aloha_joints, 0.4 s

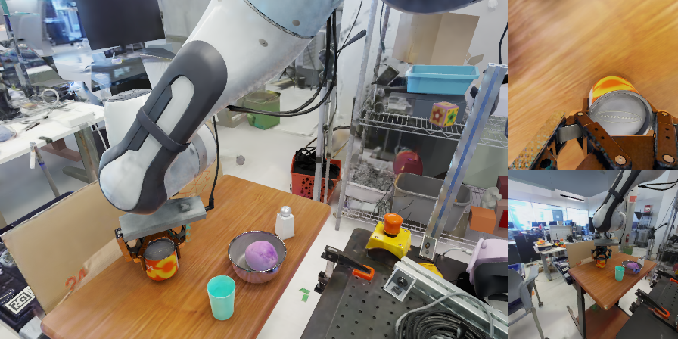R joints 15 41 -7 -104 7 144 34, 639 97 30, 0 0 -100, 50 87 0, 65. Camera 210 416 529, 47 -73 -50, -84 -54 0
[0.264, 0.711, -0.123, -1.810, 0.114, 2.512, 0.594, 0.74]

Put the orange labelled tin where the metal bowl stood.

[0.271, 0.633, -0.131, -1.825, 0.104, 2.454, 0.600, 0.28]
